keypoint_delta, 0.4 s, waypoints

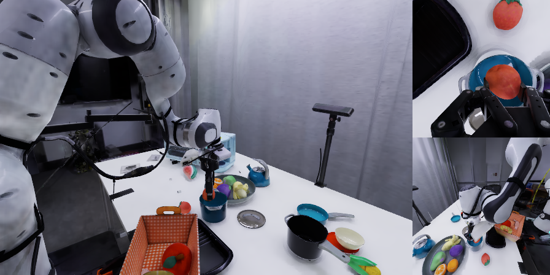R 4 452 745, 0 100 -3, 8 3 100, 45. Camera 552, -1 27 96, 100 3 0

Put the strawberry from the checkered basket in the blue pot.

R499549504503503548500499468
